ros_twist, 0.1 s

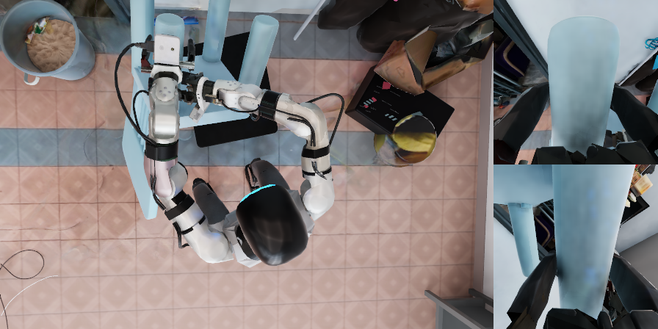R 407 79 967, 55 79 -26, -44 54 72, 64. L 469 31 1022, 77 -35 -54, -47 -88 -10, 79. Camera 214 33 1801, -8 -6 -99, -41 -91 9

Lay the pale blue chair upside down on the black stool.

right_twist: {linear: {x: -0.020, y: 0.011, z: 0.009}, angular: {x: -0.14, y: -0.20, z: -0.01}}
right_gripper: {position: 0.024}
left_twist: {linear: {x: -0.029, y: 0.014, z: 0.041}, angular: {x: -0.15, y: -0.20, z: -0.04}}
left_gripper: {position: 0.039}
